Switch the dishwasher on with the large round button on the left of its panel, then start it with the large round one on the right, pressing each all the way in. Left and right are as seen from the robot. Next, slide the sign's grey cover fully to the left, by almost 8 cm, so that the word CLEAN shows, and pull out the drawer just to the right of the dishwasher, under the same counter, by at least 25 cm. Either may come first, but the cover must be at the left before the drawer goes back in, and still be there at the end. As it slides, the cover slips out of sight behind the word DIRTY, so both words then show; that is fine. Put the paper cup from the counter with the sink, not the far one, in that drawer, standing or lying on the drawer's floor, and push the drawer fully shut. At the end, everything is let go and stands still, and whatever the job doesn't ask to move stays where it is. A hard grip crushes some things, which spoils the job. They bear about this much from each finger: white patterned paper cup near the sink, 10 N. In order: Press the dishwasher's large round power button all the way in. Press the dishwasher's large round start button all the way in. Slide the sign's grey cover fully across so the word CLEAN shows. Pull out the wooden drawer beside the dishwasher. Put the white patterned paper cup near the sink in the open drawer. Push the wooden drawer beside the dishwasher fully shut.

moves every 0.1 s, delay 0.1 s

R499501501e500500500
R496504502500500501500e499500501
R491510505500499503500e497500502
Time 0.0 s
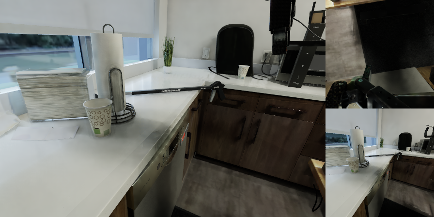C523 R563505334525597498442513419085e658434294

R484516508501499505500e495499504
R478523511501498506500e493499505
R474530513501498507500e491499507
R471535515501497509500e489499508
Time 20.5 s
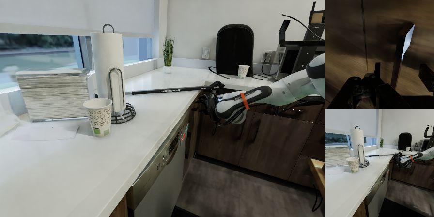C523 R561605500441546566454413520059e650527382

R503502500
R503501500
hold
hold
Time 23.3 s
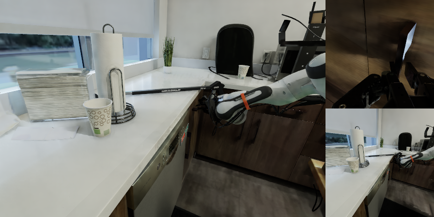C523 R563605500442546567454413520018e652526382

R562500471
R574500466
R583500462
R587500460
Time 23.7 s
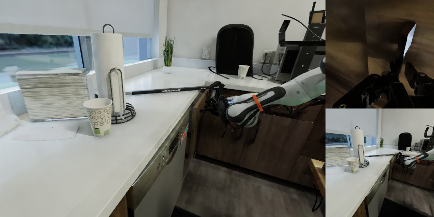C523 R577605494441545567455413519018e664522381

R588500459
R587500460
R582500462
R578500464
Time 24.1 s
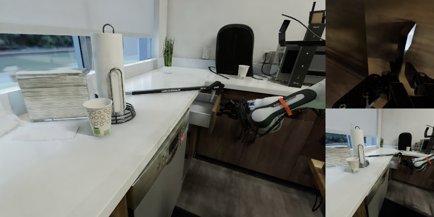C523 R601605483441545567455413519018e686518375

R565500469
R554500474
R536500482
R522500489
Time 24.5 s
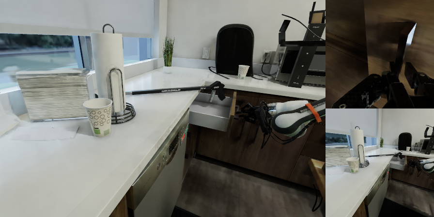C523 R622605474442545568455413519018e703517364

R510500494498498499490e512500489
R503500497498498499490e507501493
R499499499
R497499500
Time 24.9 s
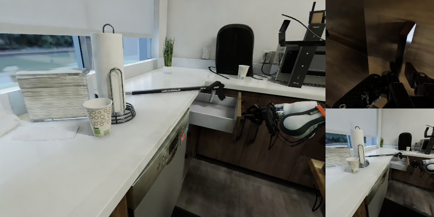C523 R627605472442545568456413520018e708517360

R497499500499497499490
R497499500499497499490
R497499500e502501498
R497499500e501501499
R496499501
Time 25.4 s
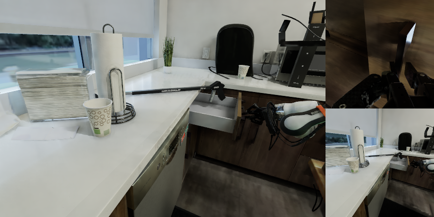C523 R628605471442546567456413521018e708517360

R495499501
R495499501
R495499501
R495499501500498498518
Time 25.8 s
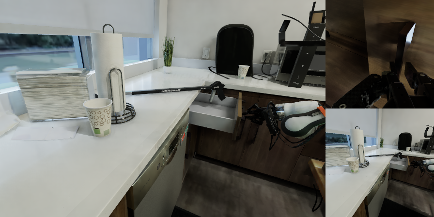C523 R628605471442546567456413521018e708517360

R495499501500498498518
R495499501500498498518
R495496503501498498511
R495493506
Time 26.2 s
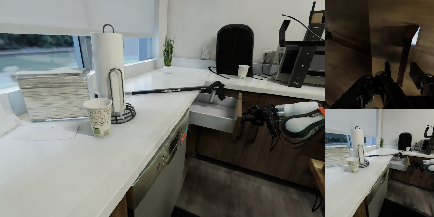C523 R628607470442547566455413522034e708517360

R497492507
R499493507
R500495506
R500497505
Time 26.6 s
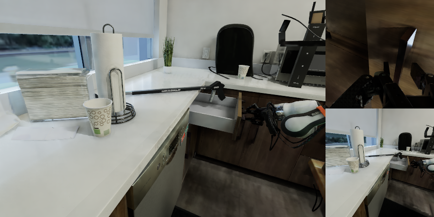C523 R627605471441547566453414520036e707516361

R500499504
R500500503
R500501502
R507495493500500501513
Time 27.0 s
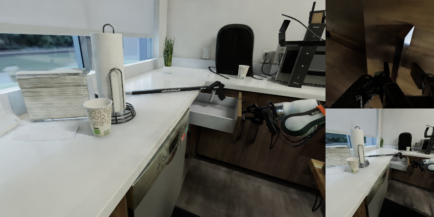C523 R627605471442547566453414520036e707515360

R514489484500500501513
R516477475501498499511
R516467467502496496500
R505451462504491489500
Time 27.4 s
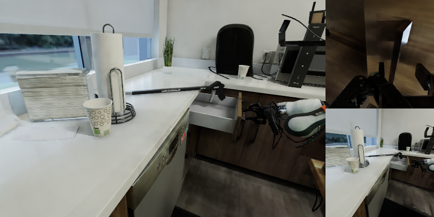C523 R630602469441546567453414519049e709513358

R494437461506487483500
R480429459508484478500
R471427457508483475500
R461439457509482474536
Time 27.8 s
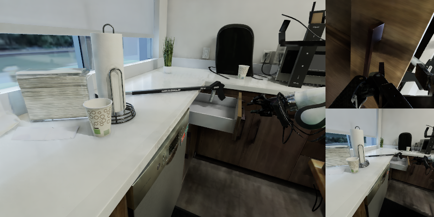C523 R628586462440549563441420506049e708495355

R455451459511482474536
R446464460512483475534
R440473462513484477525
R436478463514484478516
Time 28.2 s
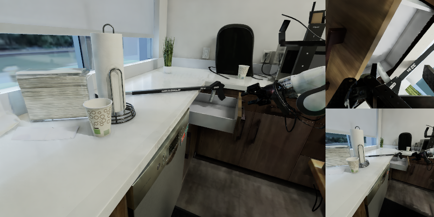C523 R610571453440556557426435485073e691470356

R434479465515484478507
R436480465515484479500
R438481465515485479500
R441483464515486480500
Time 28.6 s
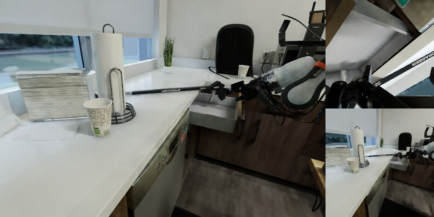C523 R585566443440560553420452463084e667457356

R442485462515486481500
R444487459514487484500
R445489457513487487500
R448493454511488490500
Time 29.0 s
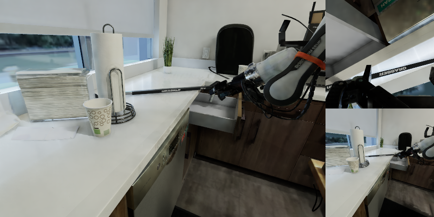C523 R562561432441562552421470446084e647450351

R449496453510488492500
R451500452509489494500
R451502451509489494500
R451503451509490495500
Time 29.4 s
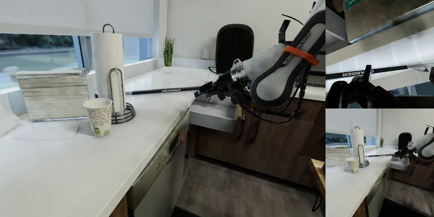C523 R541558417437561548428478434084e634448345

R451504451509490495500
R449504453509490495500
R447504456509490495500
R445504458509490496500
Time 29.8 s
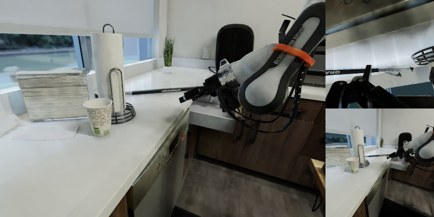C523 R522557399433560544436484425084e624448339

R443506460509490496500
R442510461508490496500e458516487
R441513462508490495500e456518486
R440515462509489495500
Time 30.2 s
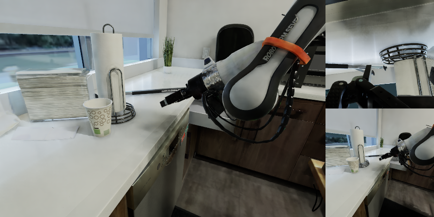C523 R503554382428557540445489417084e614449333

R438515463509488494500
R437516466508490495500
R436517469506493496500
R441517476505495497500
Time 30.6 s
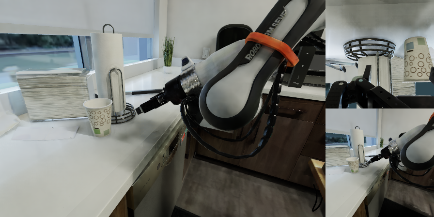C523 R483552366425556534456495410084e604453327

R446519482505496497500
R459520492504497497500
R471521500504498497500
R485521508504499497500
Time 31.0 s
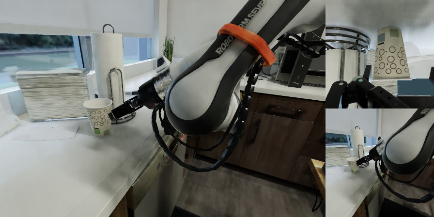C523 R467551356422555531461496408084e596458321

R495522513504500496500
R502522514503501496500
R504521513503501496500
R505520511503500496500
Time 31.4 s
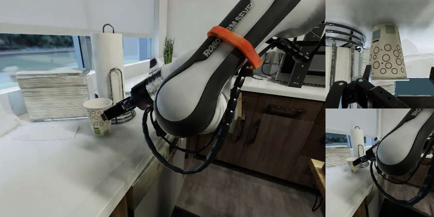C523 R463552356422554531461496408084e593460321

R506520510503500495500
R505517509503500496500
R503512506502500497500
R501505502
